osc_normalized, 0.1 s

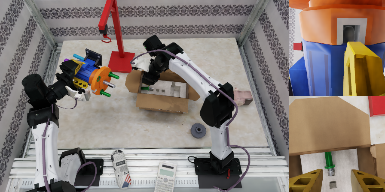R 363 5 185, 18 38 -91, 96 -26 9, 31. L 289 252 328, 79 -59 -15, -13 7 -99, 86. Camera -169 3 956, 49 2 -87, 0 -100 -2

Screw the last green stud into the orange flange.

[0.009, 0.003, -0.013, -0.015, 0.014, -0.001, 0.31, 0.000, 0.000, 0.000, 0.000, 0.000, 0.000, 0.02]
